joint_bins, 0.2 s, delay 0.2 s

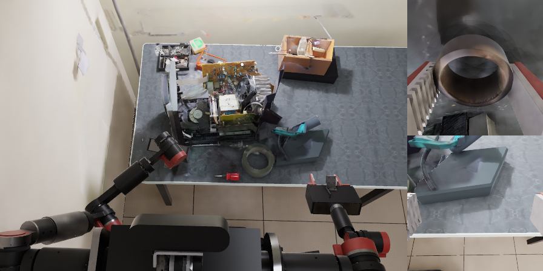R joints 66 -70 -70 -135 27 64 1, 308 -415 201, 76 -2 -65, -1 -100 2, 70. L joints -109 -111 136 -70 5 91 142, 430 95 34, 15 -2 -99, 20 98 1, 41. Camera -39 -47 1383, 38 2 -92, 2 -100 -1

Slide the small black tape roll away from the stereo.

128 128 128 128 128 128 128 255 147 128 99 102 151 136 149 91
